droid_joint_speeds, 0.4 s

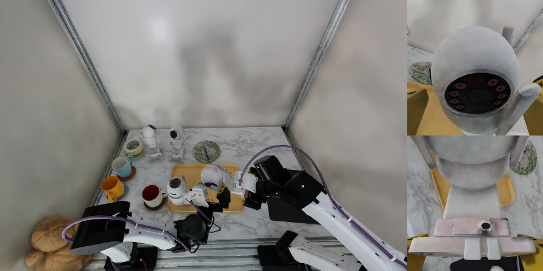R joints 37 54 60 -62 -1 -40, 190 -161 221, 42 35 -84, 89 -30 33, 88. L joints -83 91 35 66 -67 -18, 195 -24 243, 96 -28 5, -27 -84 47, 92. Camera -116 -2 841, 69 1 -72, -1 -100 -2

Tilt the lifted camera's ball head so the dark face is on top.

[0.00, 0.00, 0.00, 0.00, 0.00, 0.00, 0.50, 0.00, -0.01, 0.00, -0.04, -0.01, -0.03, 0.00]
